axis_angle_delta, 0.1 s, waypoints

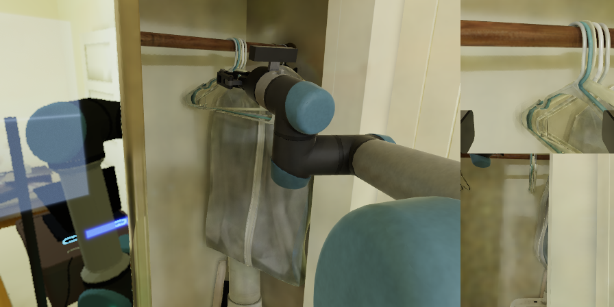R 546 -175 962, 92 -34 21, -34 -94 0, 85. Camera 27 331 946, 72 -65 -24, -67 -74 0

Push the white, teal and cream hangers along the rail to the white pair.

done
